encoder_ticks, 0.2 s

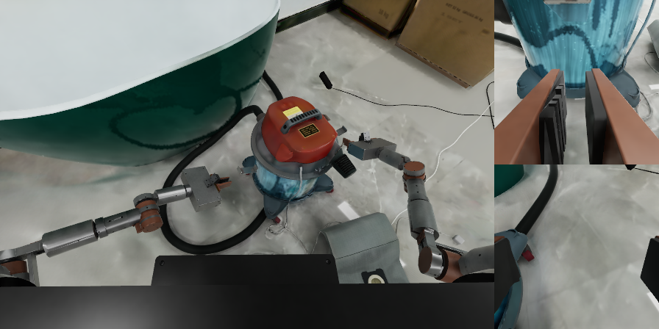R joints -89 82 124 -65 68 41 -71, 735 -456 229, 79 26 -56, 24 -96 -12, 72. L joints -87 -77 141 -87 -6 9 -1, 528 67 261, 42 -80 -43, -89 -46 1, 10. Torso joints 103. Base. Camera 155 1 1029, 50 -1 -86, -1 -100 1
1039,2977,3456,1311,2818,2518,1238,72,1060,1173,3654,1053,1976,2154,2039,10,103,0,0,2048

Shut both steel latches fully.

1047,2977,3454,1321,2817,2513,1234,72,1055,1165,3655,1071,1974,2144,2042,10,103,0,0,2048
